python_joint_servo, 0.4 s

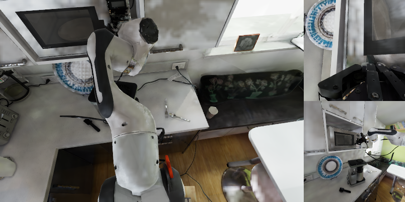R joints 22 5 -14 -78 42 130 60, 713 208 602, 62 60 -50, 57 9 82, 0. Camera 110 -3 1000, 55 0 -84, 0 -100 0
arm.servo_j([0.376, 0.079, -0.238, -1.365, 0.729, 2.270, 1.041])
arm.gripper.move(0.000)

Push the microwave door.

arm.servo_j([0.373, 0.110, -0.240, -1.328, 0.738, 2.269, 1.041])
